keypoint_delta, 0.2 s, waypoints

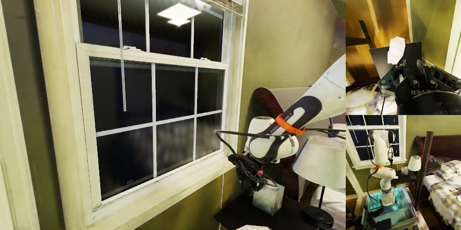R 339 479 678, -7 99 8, -51 -10 85, 38. Camera 684, 0 20 98, 100 -1 0

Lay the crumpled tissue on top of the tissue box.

R500543503506499487512503501
